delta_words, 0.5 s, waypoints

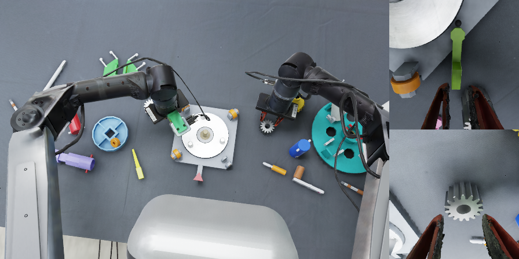R 214 971 289, -8 97 -25, 95 0 -32, 33. L -76 965 309, -1 100 0, -85 -1 -53, 16. Camera 1027, 0 96 26, 100 0 0

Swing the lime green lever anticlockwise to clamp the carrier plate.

R right 0 tipaway 0 open 1 L right 2 down 12 away 1 tipaway 0 open 1
